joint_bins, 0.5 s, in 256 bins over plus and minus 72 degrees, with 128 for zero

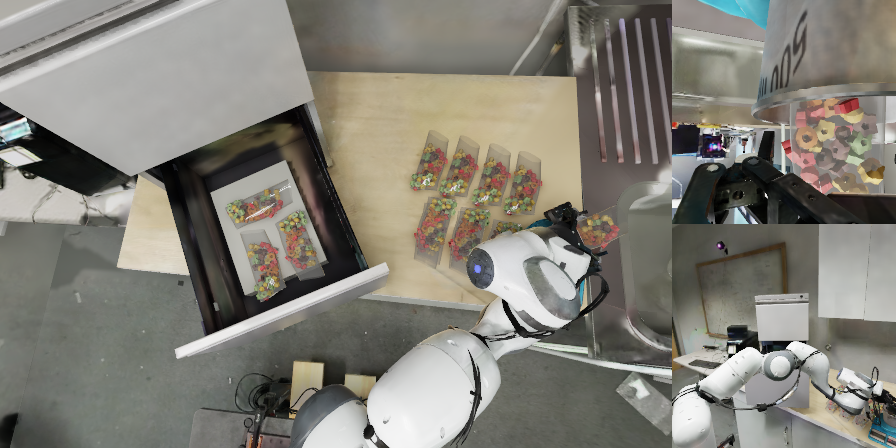R joints -29 58 -27 -69 -74 170 109, 625 -660 128, 29 -83 -48, 95 31 4, 88. Camera 438 -208 952, 24 12 -96, 3 -99 -11

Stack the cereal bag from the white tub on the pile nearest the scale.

133 115 130 113 131 122 118 254
